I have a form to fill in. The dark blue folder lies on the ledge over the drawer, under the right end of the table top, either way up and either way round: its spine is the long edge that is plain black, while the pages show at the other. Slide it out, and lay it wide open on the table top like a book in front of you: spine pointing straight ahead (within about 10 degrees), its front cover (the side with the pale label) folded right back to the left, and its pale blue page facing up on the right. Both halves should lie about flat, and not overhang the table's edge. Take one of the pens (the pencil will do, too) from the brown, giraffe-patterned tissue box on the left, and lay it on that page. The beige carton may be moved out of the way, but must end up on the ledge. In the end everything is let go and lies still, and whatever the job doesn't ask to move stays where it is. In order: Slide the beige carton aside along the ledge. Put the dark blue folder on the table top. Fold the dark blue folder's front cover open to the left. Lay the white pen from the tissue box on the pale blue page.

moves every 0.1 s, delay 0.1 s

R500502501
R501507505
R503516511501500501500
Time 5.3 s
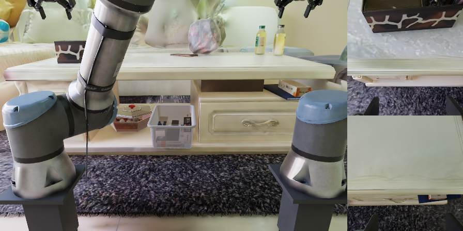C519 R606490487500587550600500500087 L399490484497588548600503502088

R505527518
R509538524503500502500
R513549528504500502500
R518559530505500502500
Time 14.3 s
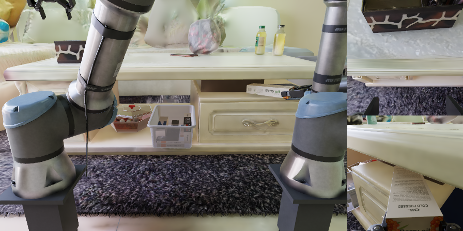C519 R613559499430528566569500573058 L399490484497588548600503502088

R477502508500492500490
R477502508500493500490
R478503508500494501490
R483502507500496501490
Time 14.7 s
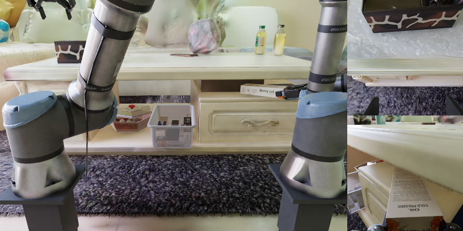C519 R607560501426528561564500577058 L399490484497588548600503502088

R484502507500496500490
R485502506500497500490
R486502506500497500490
R486502506500497500490
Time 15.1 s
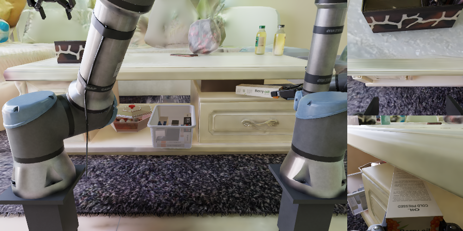C519 R603560502424528559561500579058 L399490484497588548600503502088

R487502505500497500490
R488502505
R489502505500497500490
R490502505
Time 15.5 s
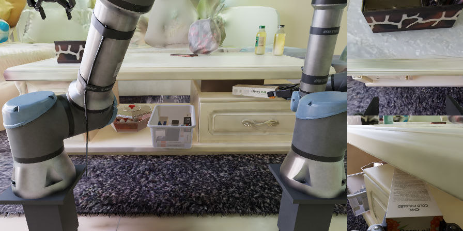C519 R600560503423528557559500581058 L399490484497588548600503502088

R491503504
R492503504
R493503504
R493503503500499500490
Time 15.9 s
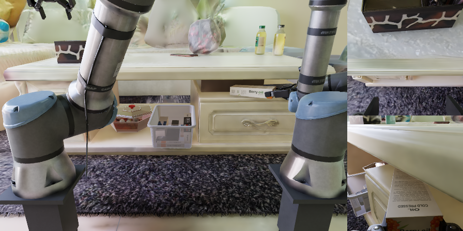C519 R598561504422528556558500581058 L399490484497588548600503502088

R494502503
R495502503
R496502503
R496503502
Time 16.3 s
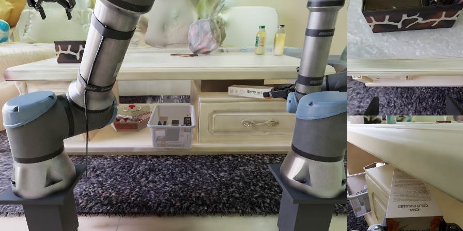C519 R596561505421528555557500582058 L399490484497588548600503502088

R497503502
R497503502
R497503502
R497503502
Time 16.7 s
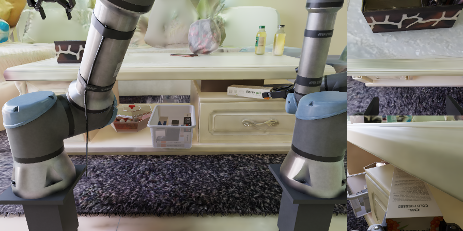C519 R595562505421528555557500582058 L399490484497588548600503502088

R497503502
R497503502
R497503502
R497503502
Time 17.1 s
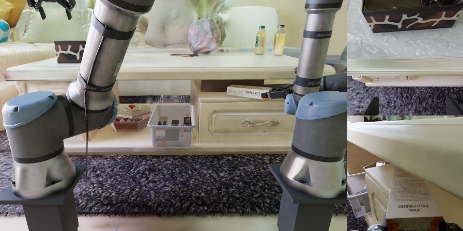C519 R594562505421528555557500582058 L399490484497588548600503502088

R497503503
R497503502
R498502502
R499502501
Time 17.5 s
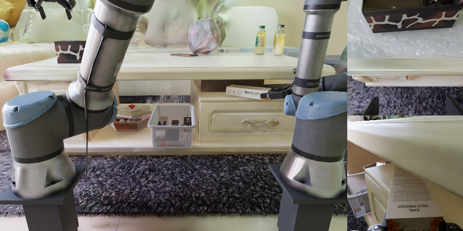C519 R594563506421528555557500582058 L399490484497588548600503502088

hold
hold
hold
R500500501500499500530
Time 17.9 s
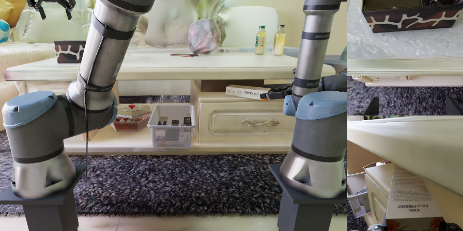C519 R594563506421528555557500582058 L399490484497588548600503502088

R500500501500499500530
R500500501500499500530
R500500501500500500530
R503498502500508500524
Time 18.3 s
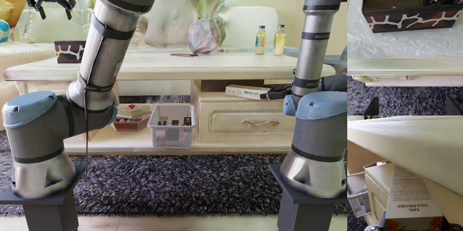C519 R593563506421528554557500582071 L399490484497588548600503502088

R505498502500516499509
R507498503499524499500
R509498503499529499500
R510497505500532500500
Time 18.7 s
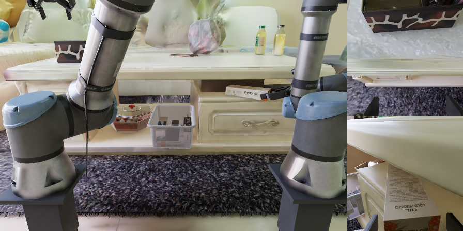C519 R594563507427529563565500576088 L399490484497588548600503502088

R511496507500533501500
R511495508501532501500
R511495508501529502500
R510495508502526501500
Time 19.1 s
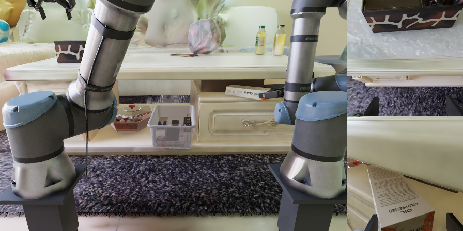C519 R597563509447529579583500556088 L399490484497588548600503502088

R509496507502521501500
R507497507502518501500
R506498506501515501500
R505498506501513501500
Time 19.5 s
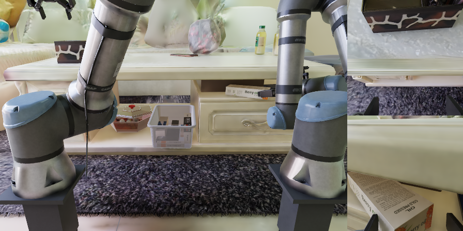C519 R599562511462528588592500539088 L399490484497588548600503502088

R504499506501511501500
R504499505501509501500
R503499504501508501500
R503499504501507501500
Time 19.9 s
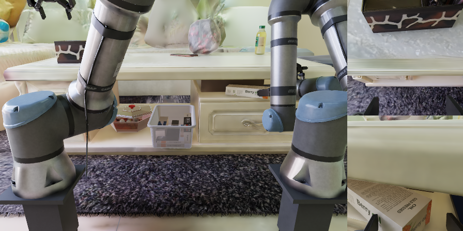C519 R599562513471527592595500530088 L399490484497588548600503502088

R503500503501506500500
R502500503501505500500
R502500503501505500500
R502500503501505500500
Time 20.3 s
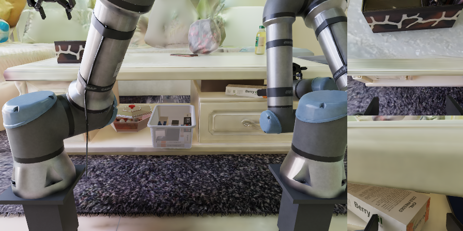C519 R600562514476526594597500525088 L399490484497588548600503502088

R502500503501505500500
R502500503500505500500
R502499503500505501500
R502499503500505501500
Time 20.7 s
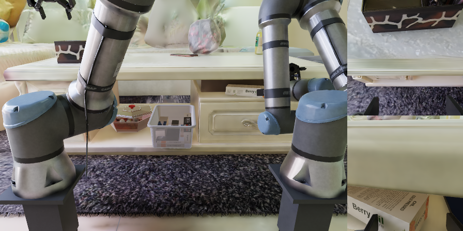C519 R600562515479525595598500521088 L399490484497588548600503502088

R502499503501505501500
R502499502501504500500
R502500501
hold
